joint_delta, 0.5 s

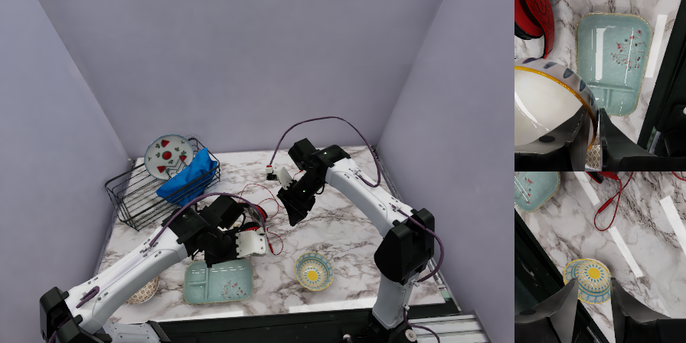R joints 26 105 104 -75 -25 -26, 299 -95 194, -1 48 -88, 82 -50 -28, 34. L joints -47 78 75 -67 7 41, 189 112 188, 14 -32 -94, -99 -4 -14, 8. Camera -119 30 881, 66 -3 -75, -6 -100 -2

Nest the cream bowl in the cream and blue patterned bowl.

R590554596483524360501 L354705583648488537492
